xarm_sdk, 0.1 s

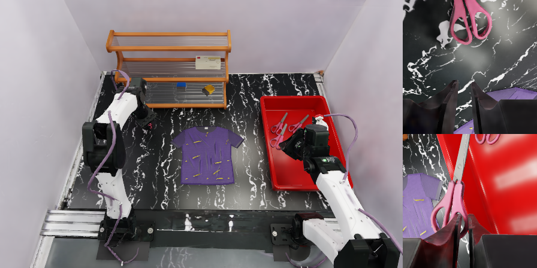R 295 -261 143, 76 8 -64, -30 -84 -46, 9. L 416 272 66, 24 5 -97, 69 -71 13, 17. Camera -142 32 947, 51 2 -86, 2 -100 -1
right.set_servo_cartesian([294.7, -260.5, 142.8, -144.5, -37.8, -43.5])
right.set_gripper_position(92)
left.set_servo_cartesian([416.5, 271.8, 66.0, 172.1, -11.9, 45.9])
left.set_gripper_position(166)

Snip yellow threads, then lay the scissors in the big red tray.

right.set_servo_cartesian([297.1, -295.3, 117.5, -143.6, -39.4, -43.4])
right.set_gripper_position(0)
left.set_servo_cartesian([436.9, 291.6, 64.6, 171.5, -15.0, 51.0])
left.set_gripper_position(172)
